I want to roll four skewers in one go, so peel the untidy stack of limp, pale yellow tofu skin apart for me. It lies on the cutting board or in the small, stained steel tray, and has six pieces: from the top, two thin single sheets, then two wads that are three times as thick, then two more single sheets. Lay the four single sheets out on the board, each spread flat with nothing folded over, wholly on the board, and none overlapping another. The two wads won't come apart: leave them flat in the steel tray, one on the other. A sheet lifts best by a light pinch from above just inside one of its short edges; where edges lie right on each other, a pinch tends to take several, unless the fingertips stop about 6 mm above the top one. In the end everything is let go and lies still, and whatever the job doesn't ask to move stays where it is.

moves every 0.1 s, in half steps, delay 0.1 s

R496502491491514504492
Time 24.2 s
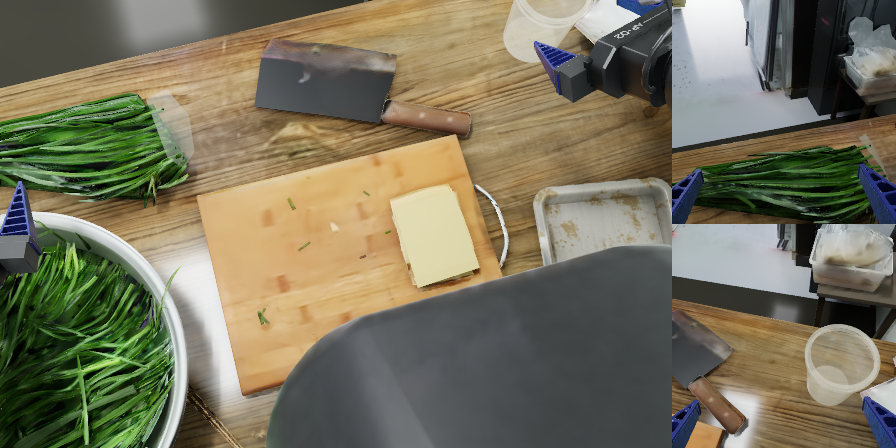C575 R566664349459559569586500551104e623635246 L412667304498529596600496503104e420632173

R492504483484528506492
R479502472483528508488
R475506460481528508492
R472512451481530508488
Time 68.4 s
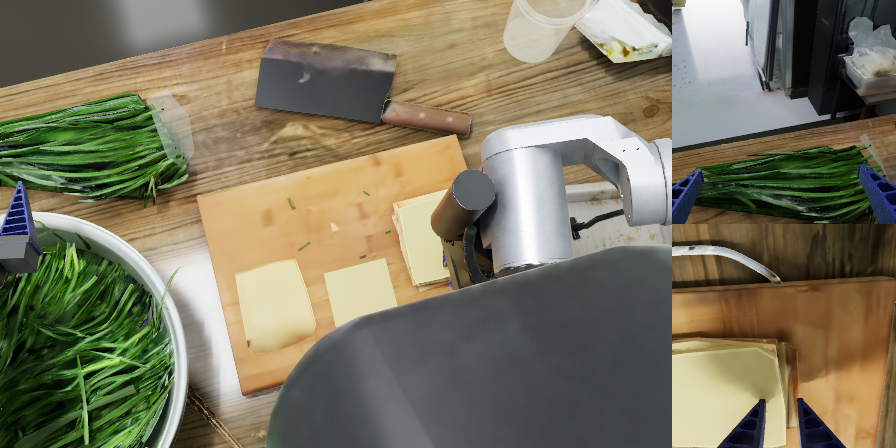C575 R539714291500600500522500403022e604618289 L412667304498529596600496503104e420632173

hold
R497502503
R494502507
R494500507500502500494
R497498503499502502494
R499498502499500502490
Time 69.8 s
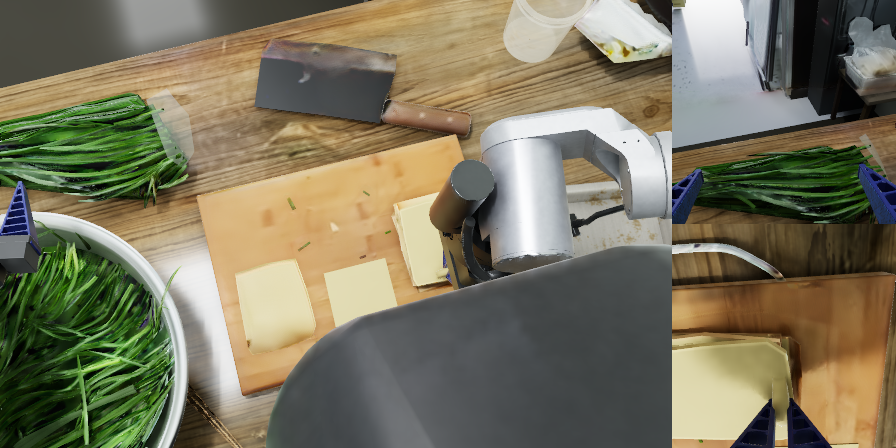C575 R539709292500600500522500402010e604616290 L412667304498529596600496503104e420632173

R491426535
R488430546
R486436552
R489448551e491484510
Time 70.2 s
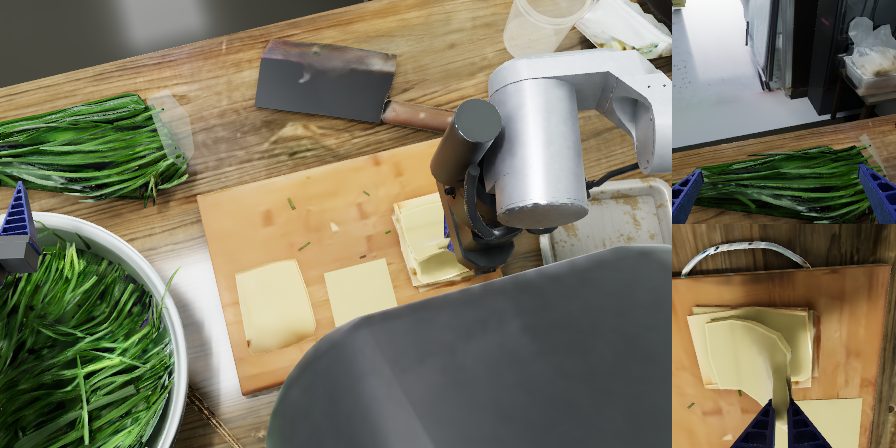C575 R537695299500600499522499403010e604609293 L412667304498529596600496503104e420632173

R490458545e492492506
R492468529
R494468523
R496466515
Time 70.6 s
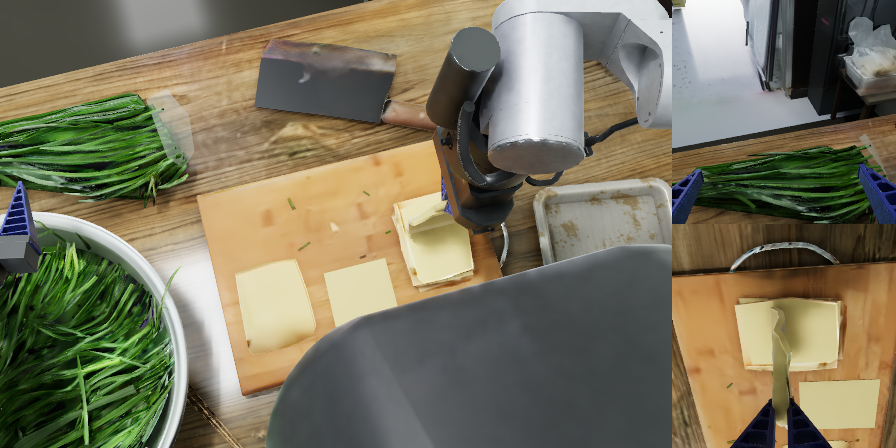C575 R535688306500600500522500402010e603606295 L412667304498529596600496503104e420632173

R499462512
R500478506
R499492502
hold
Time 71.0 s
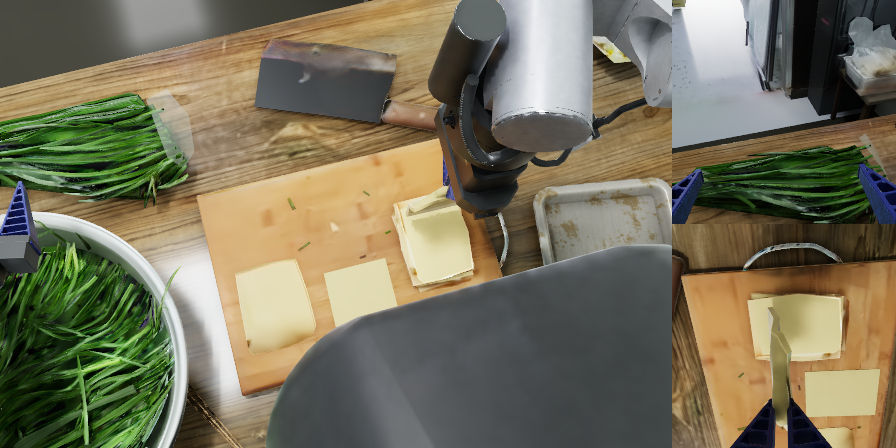C575 R535683307499600500522500402010e602603295 L412667304498529596600496503104e420632173

hold
hold
hold
hold
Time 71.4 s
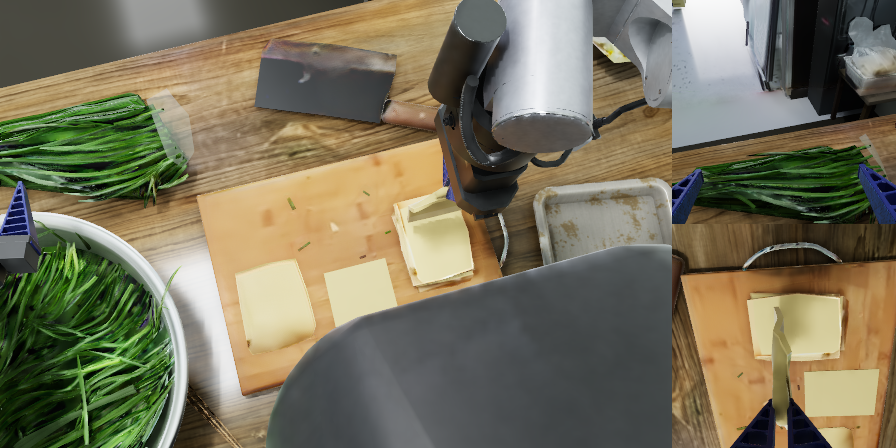C575 R535683307500600500522500402010e602603295 L412667304498529596600496503104e420632173

hold
hold
hold
hold
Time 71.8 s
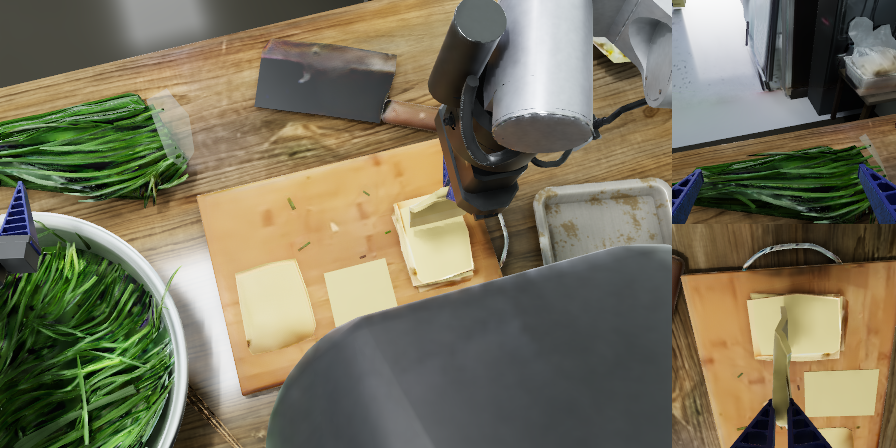C575 R535683307500600500522500402010e602603295 L412667304498529596600496503104e420632173

hold
hold
hold
hold
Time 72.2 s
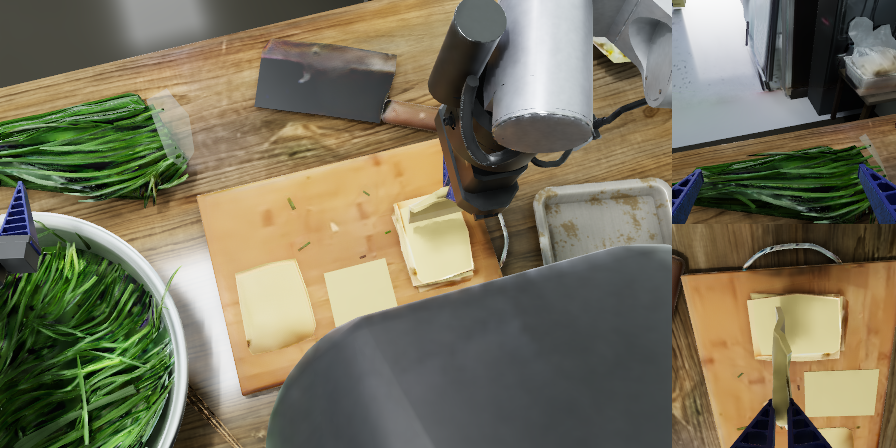C575 R535683307500600500522500402010e602603295 L412667304498529596600496503104e420632173

hold
hold
hold
hold
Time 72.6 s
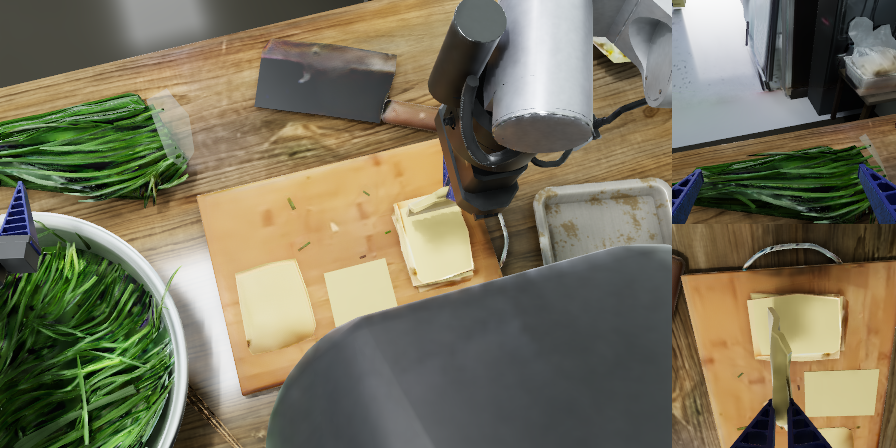C575 R535683307500600500522500402010e602603295 L412667304498529596600496503104e420632173

hold
hold
hold
hold
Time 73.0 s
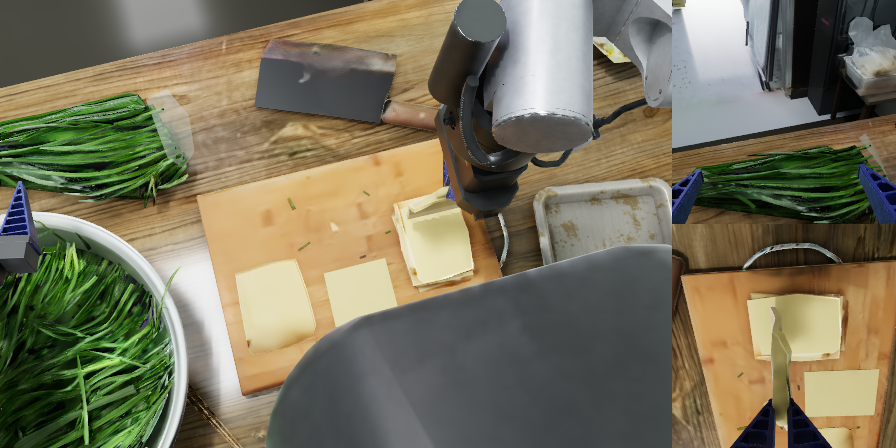C575 R535683307500600500522500402010e602603295 L412667304498529596600496503104e420632173

hold
hold
hold
hold
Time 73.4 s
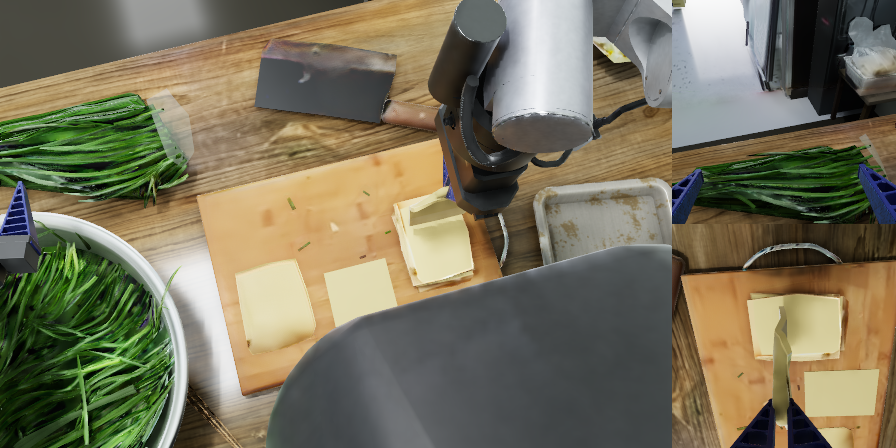C575 R535683307500600500522500402010e602603295 L412667304498529596600496503104e420632173

hold
hold
hold
hold
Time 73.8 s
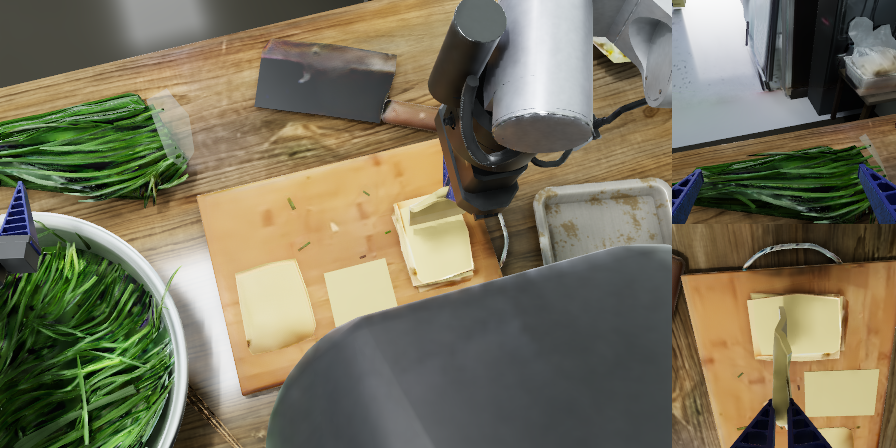C575 R535683307500600500522500402010e603603295 L412667304498529596600496503104e420632173

hold
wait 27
R514500504
R529500508500504500500
R550502513500506500500
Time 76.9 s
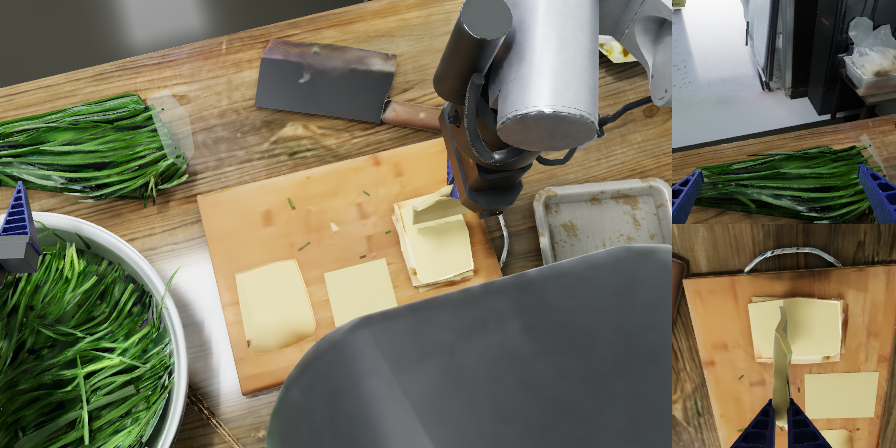C575 R538683308500600500521500402010e605602294 L412667304498529596600496503104e420632173

R562502514
R541502509500504500500
R539502508
R557500513500502500500
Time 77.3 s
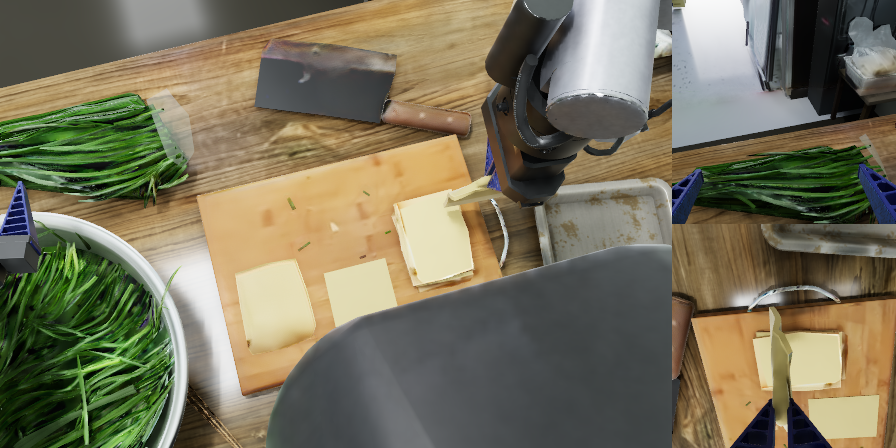C575 R548683311499600500519500402010e613599290 L412667304498529596600496503104e420632173

R572500517
R541502511
R543502511500504500500
R558500515
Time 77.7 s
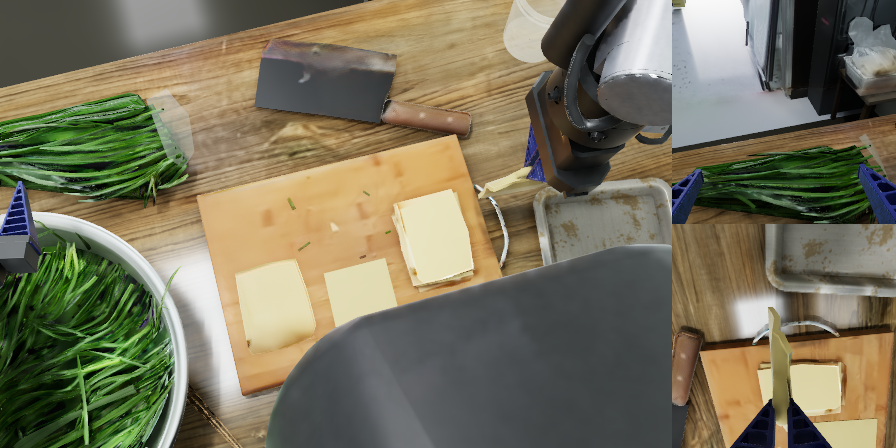C575 R559683313499600500518500402010e619595285 L412667304498529596600496503104e420632173

R573502519500506500500e534486466
R543502511e520498480
R543508511
R556512515500502500500
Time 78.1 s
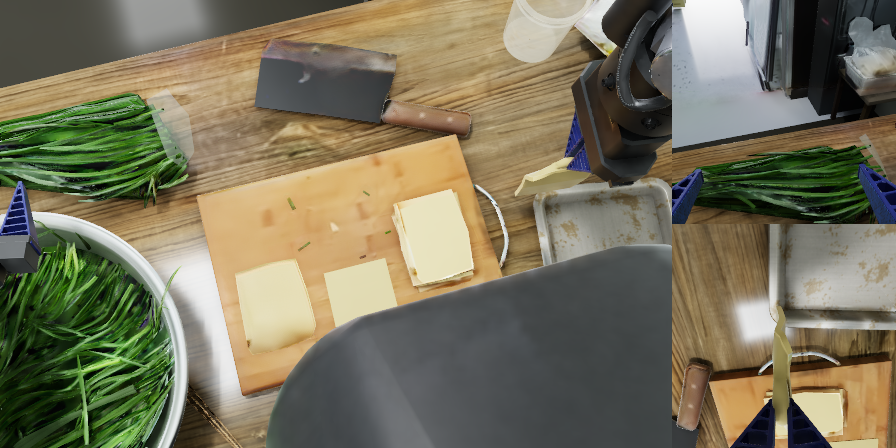C575 R570683316499600500516500401010e624592280 L412667304498529596600496503104e420632173

R574516518499506498500
R545512510
R544516512
R554522514499504502500
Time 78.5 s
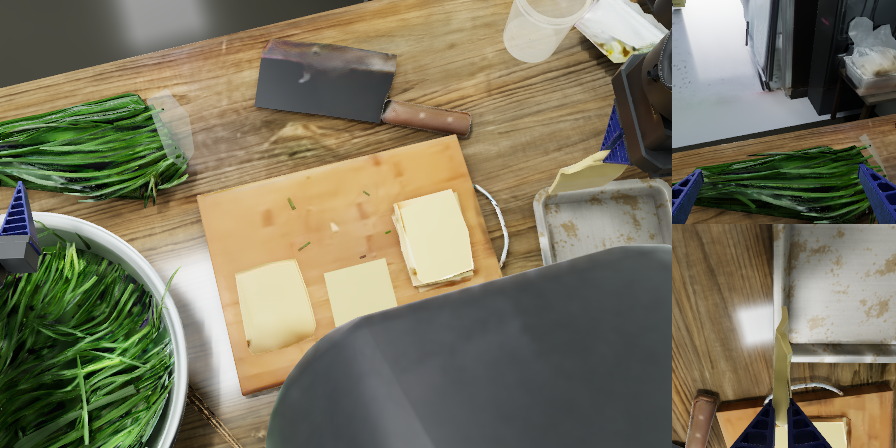C575 R581686319499600500515500401010e627590276 L412667304498529596600496503104e420632173

R549518511500506500500
R536520497501506498500
R534524490
R528536474
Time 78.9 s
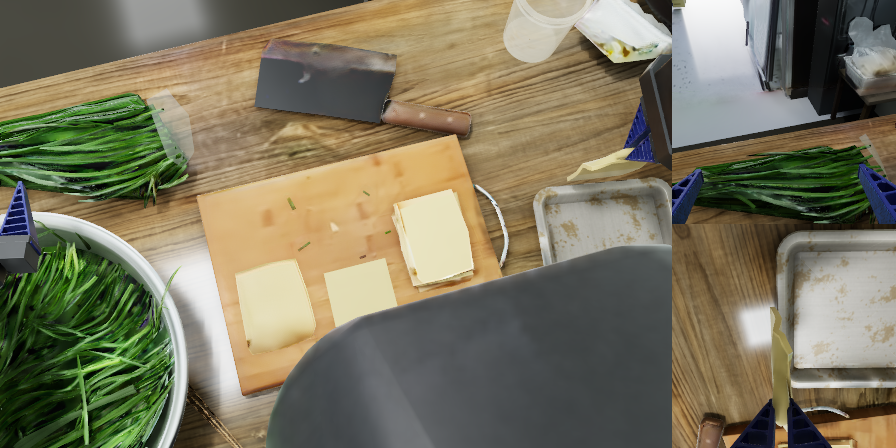C575 R589690320500600500511500401010e629589274 L412667304498529596600496503104e420632173

R512544462
R506546446
R508544440
R505530456
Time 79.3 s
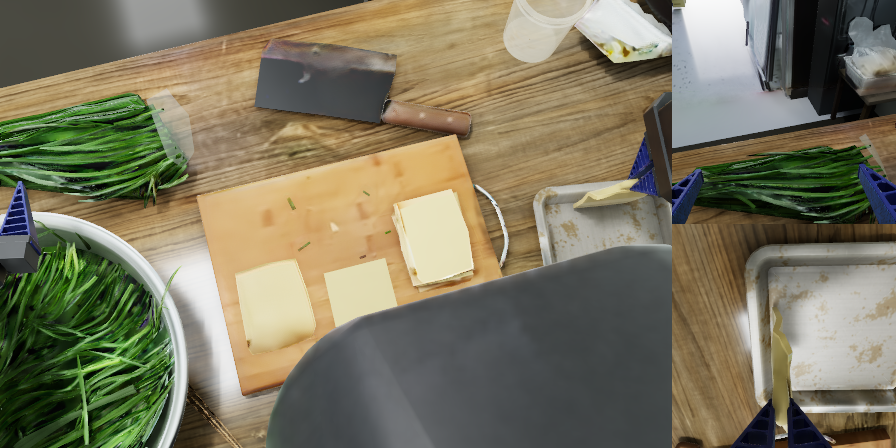C575 R592698311500600501511501401010e631590271 L412667304498529596600496503104e420632173

R504532453
R506538448
R506534448
R504538453
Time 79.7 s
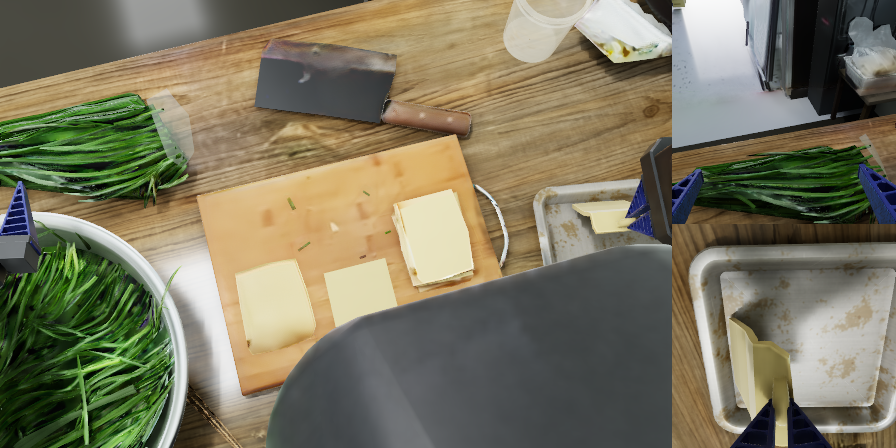C575 R592705302500600500511500401010e632590269 L412667304498529596600496503104e420632173

R506548452
R505544450
R504542455
R501548457
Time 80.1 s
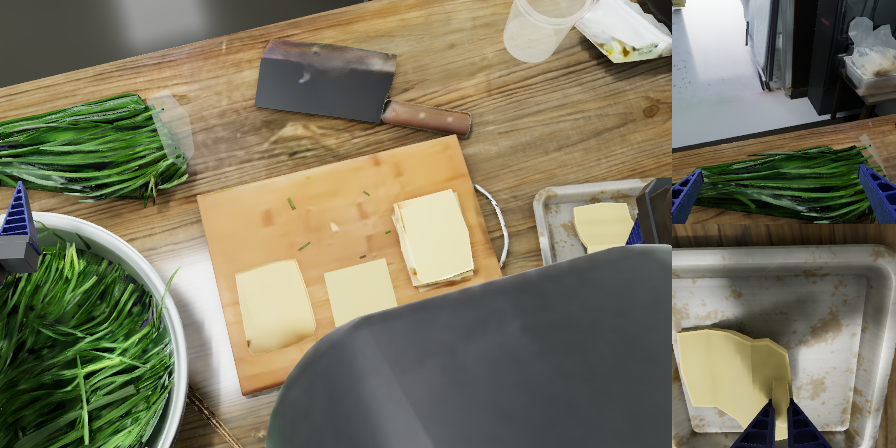C575 R594713294500600501511501401010e633594267 L412667304498529596600496503104e420632173

R500532467e506526485
R504524478e504522486
R504528486
R502526486
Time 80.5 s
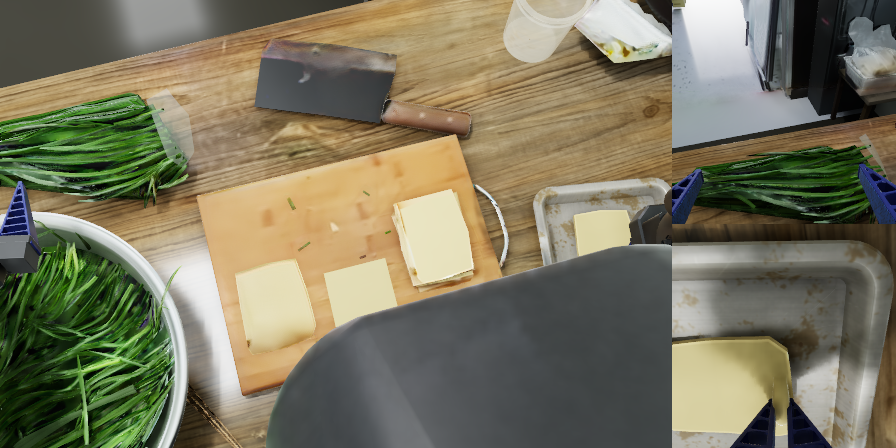C575 R594720289500600501511501401010e634598265 L412667304498529596600496503104e420632173

R503518490
R502506494500502500514
R502500494500502500513
R501468496498500499509
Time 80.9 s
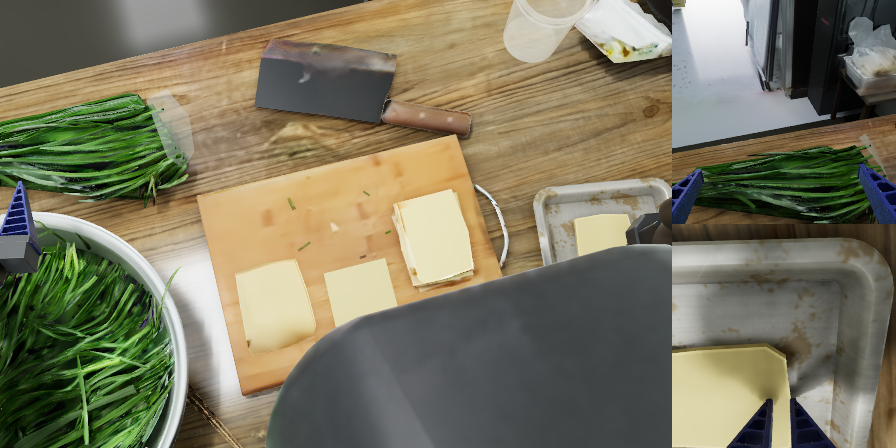C575 R594721288500600500510500401021e634598264 L412667304498529596600496503104e420632173

R500438500
R499456504
R498488499
hold
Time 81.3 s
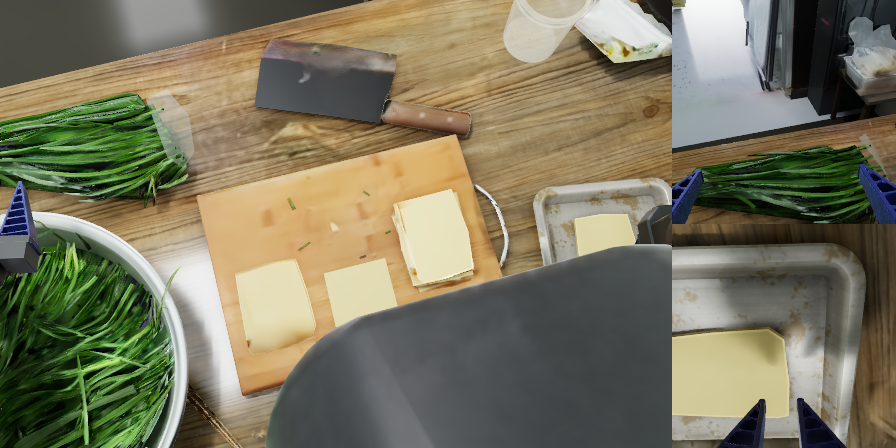C575 R594713288500600500510500401022e634593265 L412667304498529596600496503104e420632173

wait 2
R477486500499496502500
R456470501499494502500
R436472508502492501500
R430482508502492501500
